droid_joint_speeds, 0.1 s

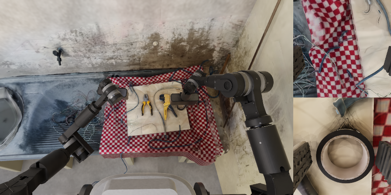R joints 13 101 -67 -68 139 34 49, 549 -214 132, 14 0 -99, 0 -100 0, 62. L joints -125 -100 138 -97 -11 115 -45, 565 152 220, 26 -4 -97, -14 -99 0, 80. Camera 28 -23 1285, 45 1 -89, -2 -100 -2

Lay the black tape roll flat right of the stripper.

[0.00, 0.00, 0.00, 0.00, 0.00, 0.00, 0.00, 0.24, 0.00, 0.00, 0.00, 0.00, 0.00, 0.00, 0.00, 0.00]
